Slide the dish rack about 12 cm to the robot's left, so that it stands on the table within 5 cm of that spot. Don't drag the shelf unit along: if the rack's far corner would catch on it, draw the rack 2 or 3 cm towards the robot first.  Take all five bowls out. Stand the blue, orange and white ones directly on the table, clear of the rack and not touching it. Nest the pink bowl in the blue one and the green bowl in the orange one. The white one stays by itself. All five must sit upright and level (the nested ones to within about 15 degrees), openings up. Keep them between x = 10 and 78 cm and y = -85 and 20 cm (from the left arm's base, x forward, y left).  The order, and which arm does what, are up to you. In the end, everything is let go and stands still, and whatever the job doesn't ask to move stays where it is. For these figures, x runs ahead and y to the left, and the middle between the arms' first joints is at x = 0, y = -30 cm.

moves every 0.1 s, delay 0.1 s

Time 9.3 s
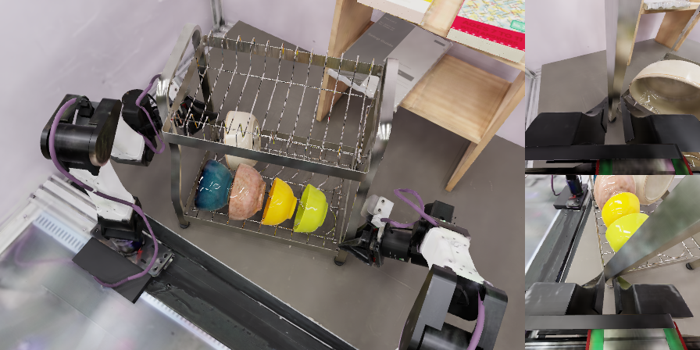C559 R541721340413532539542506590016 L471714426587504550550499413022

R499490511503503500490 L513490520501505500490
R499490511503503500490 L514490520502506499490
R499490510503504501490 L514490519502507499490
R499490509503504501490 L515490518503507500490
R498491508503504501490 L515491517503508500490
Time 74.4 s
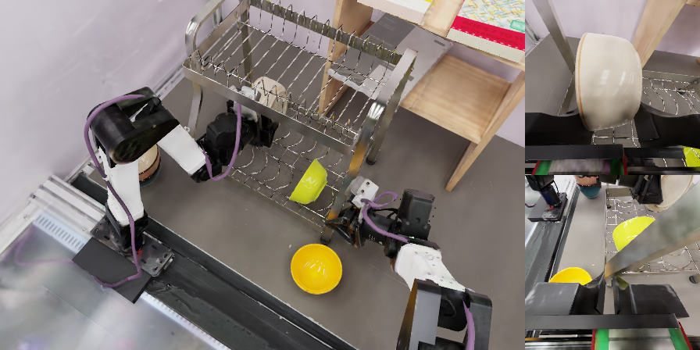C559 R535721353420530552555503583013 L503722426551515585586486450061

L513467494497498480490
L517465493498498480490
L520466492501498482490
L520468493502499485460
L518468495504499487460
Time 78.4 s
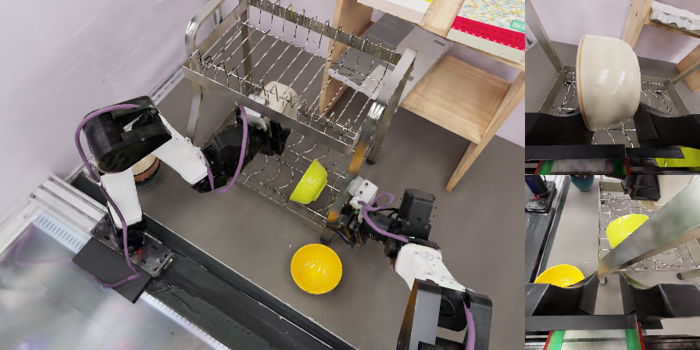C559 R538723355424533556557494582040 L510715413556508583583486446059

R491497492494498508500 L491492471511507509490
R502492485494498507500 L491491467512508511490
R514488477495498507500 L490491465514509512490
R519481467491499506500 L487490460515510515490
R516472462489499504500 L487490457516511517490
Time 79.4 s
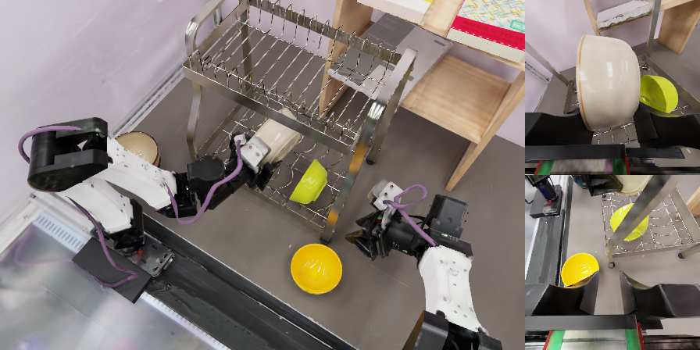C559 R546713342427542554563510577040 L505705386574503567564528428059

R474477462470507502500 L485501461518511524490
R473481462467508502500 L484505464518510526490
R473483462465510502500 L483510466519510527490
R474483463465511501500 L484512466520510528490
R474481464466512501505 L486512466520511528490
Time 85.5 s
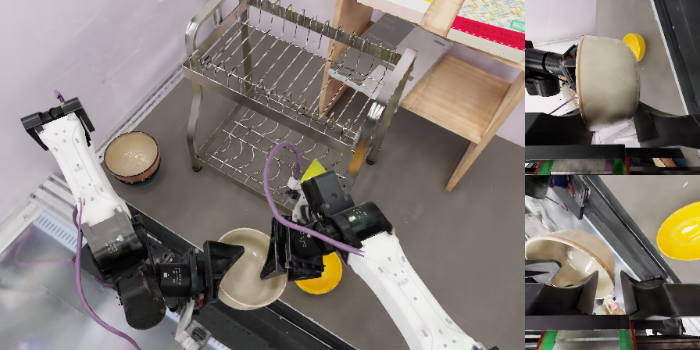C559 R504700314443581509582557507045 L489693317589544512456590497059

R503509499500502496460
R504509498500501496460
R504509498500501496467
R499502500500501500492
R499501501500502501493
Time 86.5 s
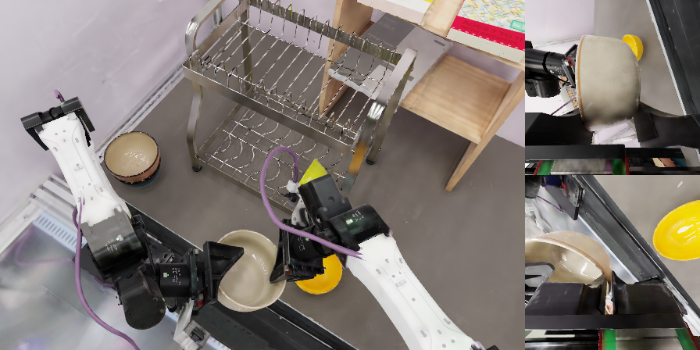C559 R505703314446584509584554508009 L488694317588546511455589497059

L502498501
L502498501
L501498500
L501498500
L501498500
L501498501
L501498500
L501498500500499498526
L501498500500499498526
L501498501500499499525
R500499501501497500493 L498508499500502504500
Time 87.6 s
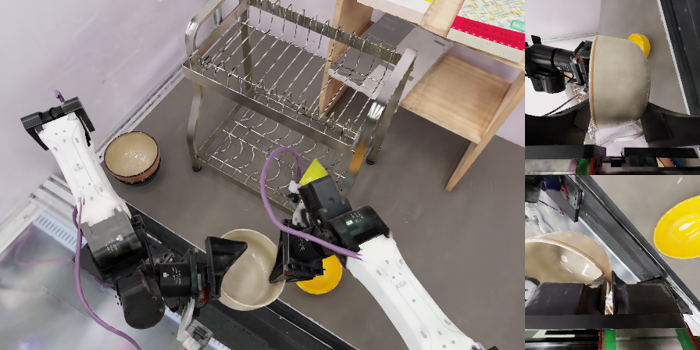C559 R505703314446584510584554502008 L490691318591540514460592496085

R500499501502496500493 L497510499500502505500
R500499501502496500493 L497510498500503505500
R500499500502496500493 L497510498500502505500
R500499500502496500493 L497510498500502505500
R500498500502497500493 L497509499500502505500
R500498500 L484503497500502504500
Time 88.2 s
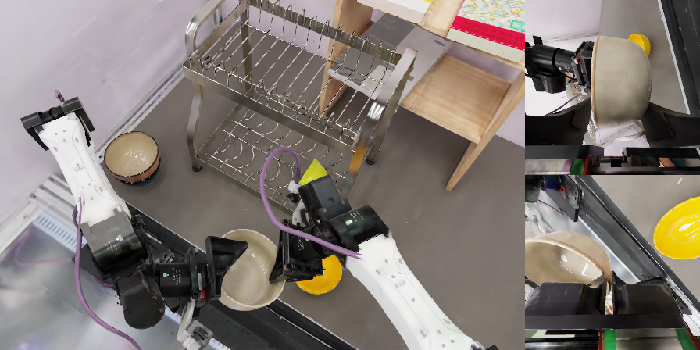C559 R505703314446584510584554505008 L490691317590541513459591496085

R500497500 L471496496501501504500
R500496500 L459489495501501503500
R499496500 L455481499
R499496500 L466485509502495500500
R514500501500502499493 L473489518501491499500
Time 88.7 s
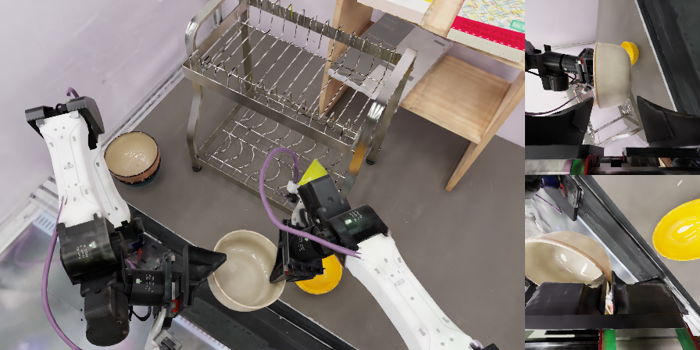C559 R505703314446584509584553506008 L477689310589545505455589496085

R529505503500504497493 L478489522498489499500
R541508503500505495493 L478486520495489498500
R547511501500506493493 L484487517492490498500
R548514494499504492493 L493491520490489498500
R549517490498503491493 L500495521489488498500
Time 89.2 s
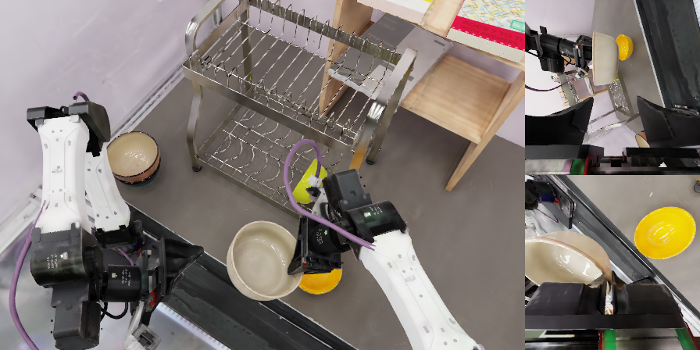C559 R515704319450585515586551501008 L470687313588547509454588485085

R550519488497503491493 L504497520486488498500
R551521488496503490493 L505498519485489499500
R549520488496503491493 L506501517485490500500
R548520488496502491493 L507506515485491501500
R548521488495502491493 L508510513485491501500
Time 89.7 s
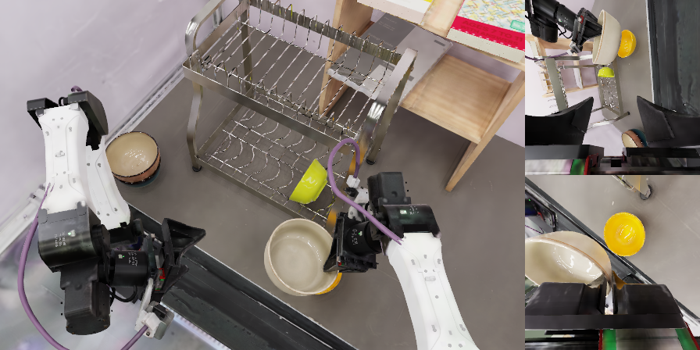C559 R535709321460589522591542495008 L473685319587548512461582459085

R546523488494502491493 L509513512486492501500
R546525488492502492493 L511513511486493501494
R545526487491502492493 L512513510486494501494
R545526487491502493493 L512512509486495501500
R545525488492502493493 L513512507485495501500
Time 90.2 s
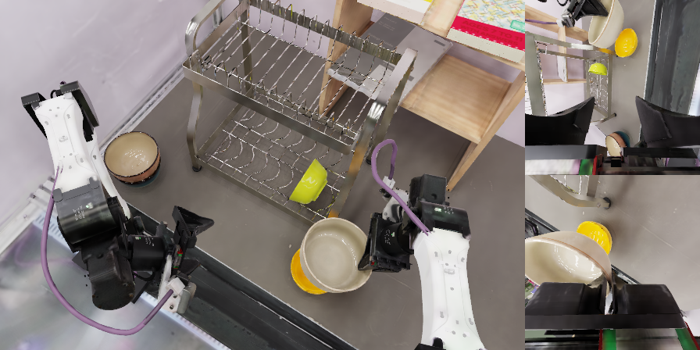C559 R553714323470592524594533488008 L477688325586550513468572438080

R544524490493502493493 L514513506485496500500
R544523491493502493493 L515514506485496500500
R544523493494502493493 L516514506485497500492
R544522493494502493493 L517513505484497499492
R544521495495502493493 L517513504483498499494
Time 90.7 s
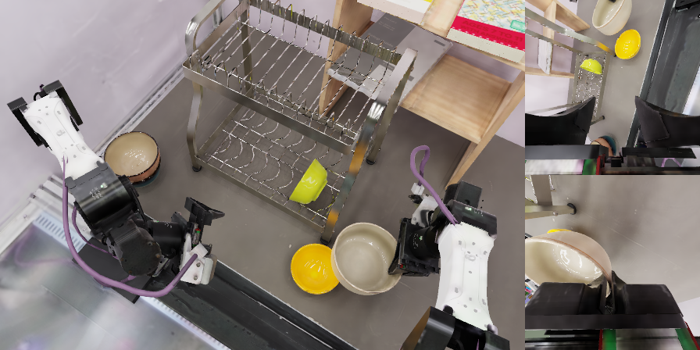C559 R570721323478595522595526482008 L482692331585551513477558422072

R543524496496502493493 L518513503483499498494
R542526496496502493493 L519512503482499497495
R540528495496502494493 L519512502482499497500
R529530494496501495493 L522513504480499495495
R518531492496500497493 L525514506477499494495
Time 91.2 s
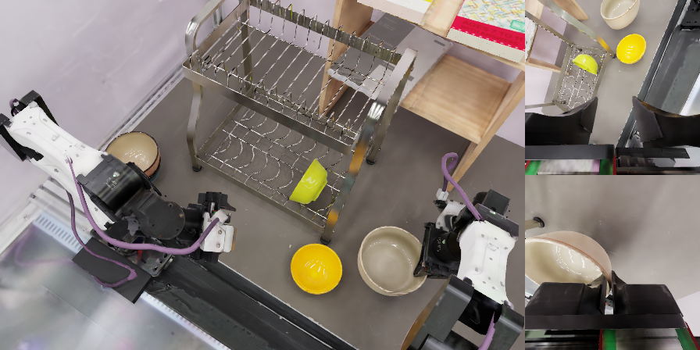C559 R585730325486596522596519478008 L488696337585551511487540409066

R507528491496499498493 L527515509474499492491
R499527487495500500493 L529514509473500491495
R496527483493500501493 L529511506472501489491
R495526482493501502493 L529510505471502487495
R495521482493501502493 L529508505470502486491
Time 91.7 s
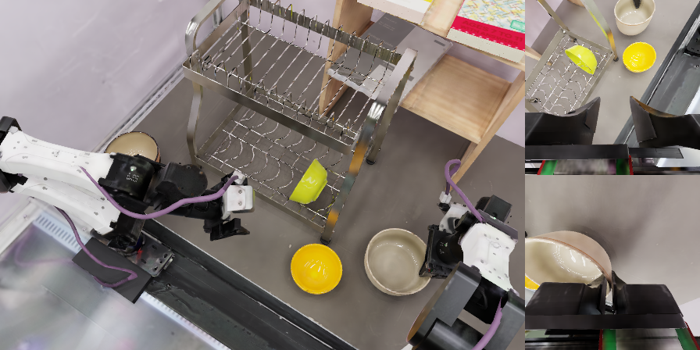C559 R588736327489596525596517480008 L496704347587548508501516401055

R495516482493501502493 L529508507470502485495
R494512482493501502493 L529505508470502485493
R494510481492501502493 L528503509471503484500
R493510481492501502493 L526500511471503483500
R493510480492501503493 L525497514472503483500
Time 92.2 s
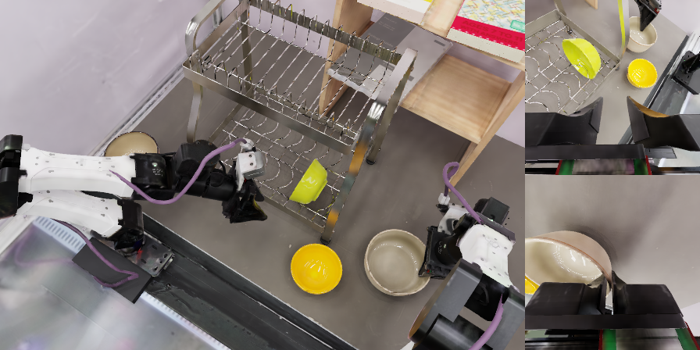C559 R589739328489596526597516480008 L504712357591541503511481402046

R493509481492501503493 L525489517472503481500
R494507485494501502493 L525485518474504482500
R496503490496500501493 L518485509481505484500
R497501494 L515484505483506486500
R497501494 L514482504485506486500
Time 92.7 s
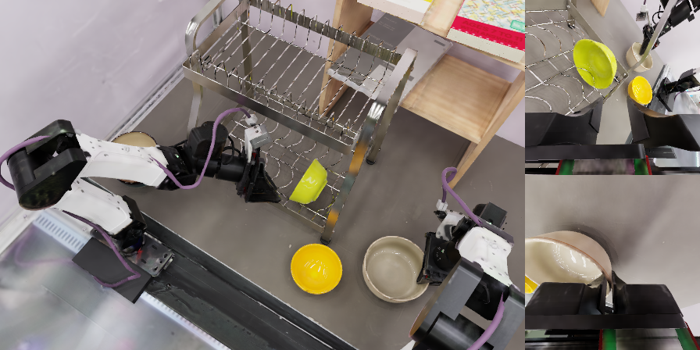C559 R588741325488597522596517478008 L511715368596528498513449415046

R498501495 L512486507485505488500
R498501495 L510489508488504490500
R498501495 L509486505490504490500
R498501496 L509483503492504490500
R499501497 L509485505493504491500
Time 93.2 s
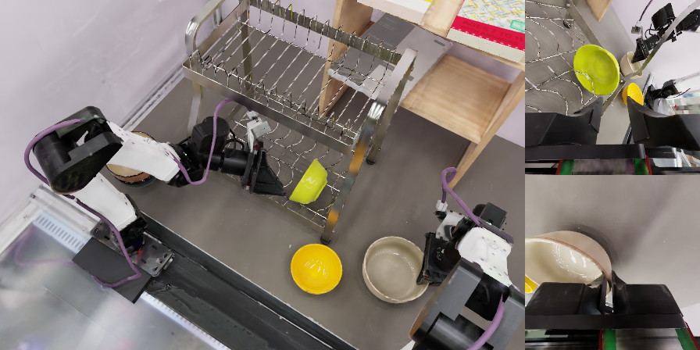C559 R587741324488597521596517478008 L514716371597521494510434426046

R499501497 L508487506493503492500
R499501498 L508488506494503492500
R499501498 L508488506494503492500
R499501498 L507488504496504493500
R499501498 L506486502498504493500
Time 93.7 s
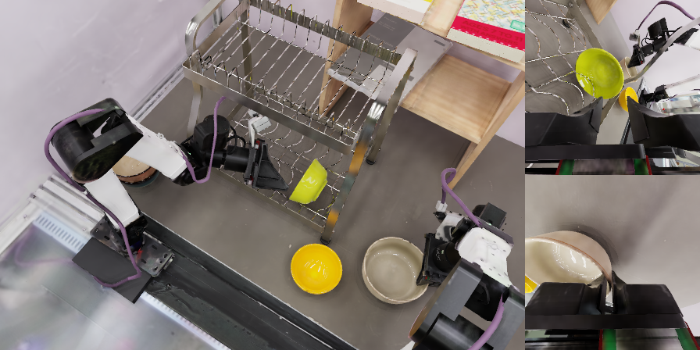C559 R587741324488597521596517478008 L515717374598518493508426434046

L504485500501504494500
L503487499502503495500
L503489499502503496500
L503489500502503496500
L503490500502503496500
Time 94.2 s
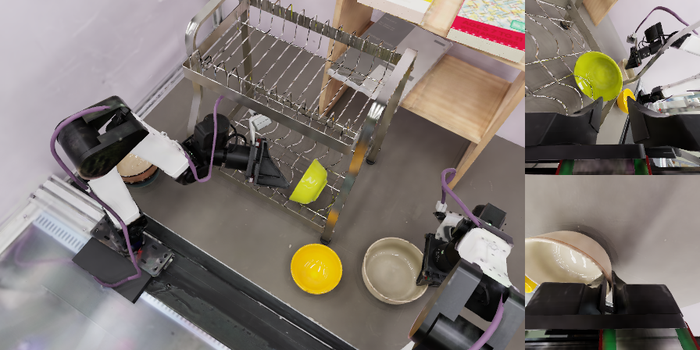C559 R587741324488597521596517478008 L516715374599515491506425434046

L501493500501502497500
L500498500
hold
L500503500
L500504500
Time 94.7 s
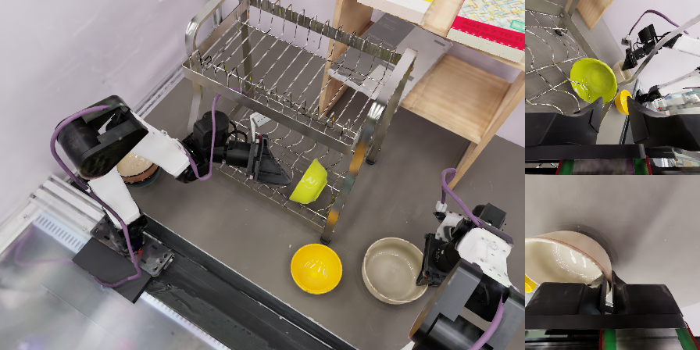C559 R587741324488597521596517478008 L517712374599511489501426433046

L499503500
hold
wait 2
R500501499499500500529 L506500501
R500501499499500500529 L512498502500498501500
R500500500499500500526 L518498501
